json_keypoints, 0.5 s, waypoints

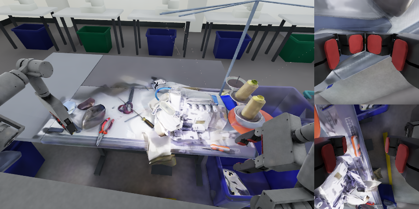R 518 -337 109, 25 18 -95, -96 20 -21, 106. L 594 605 4, 0 0 -100, -51 -86 0, 1. Base. Head 8 45. Camera 134 7 774, 70 9 -71, 14 -99 1
{"right": {"points": [487.9, -358.4, 223.0, 578.0, -349.4, 122.2, 457.4, -324.6, 95.3]}, "left": {"points": [593.8, 605.7, 124.3, 588.3, 596.2, 4.3, 599.3, 614.5, 4.2]}, "base": [0.0, 0.0, 0.000], "head": [0.141, 0.784]}

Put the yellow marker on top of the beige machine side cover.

{"right": {"points": [487.7, -358.4, 223.0, 577.8, -349.6, 122.1, 457.3, -324.6, 95.3]}, "left": {"points": [632.7, 718.0, 120.2, 643.5, 739.2, 2.2, 653.5, 755.7, 7.8]}, "base": [0.0, 0.0, -0.001], "head": [0.139, 0.784]}
